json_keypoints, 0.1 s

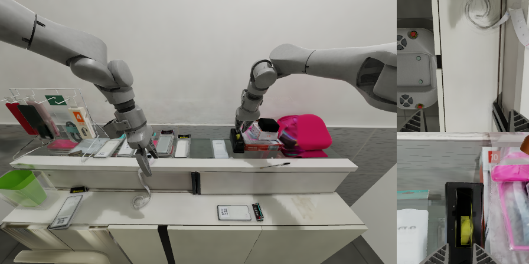R 711 -199 127, 36 0 -93, 0 -100 0, 21. L 461 203 124, 0 -16 -99, 100 -1 0, 84. Base. Camera 60 21 541, 84 0 -55, 1 -100 1
{"right": {"points": [667.5, -198.2, 239.0, 710.8, -178.1, 127.0, 710.9, -219.2, 127.2]}, "left": {"points": [461.2, 222.4, 242.1, 512.9, 202.9, 123.7, 409.1, 203.4, 123.7]}, "base": [0.0, 0.0, 0.000]}

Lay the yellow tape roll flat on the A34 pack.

{"right": {"points": [667.5, -198.1, 239.0, 710.8, -179.1, 127.0, 710.8, -218.1, 127.2]}, "left": {"points": [461.1, 222.5, 242.0, 513.9, 202.9, 123.7, 408.4, 203.4, 123.6]}}
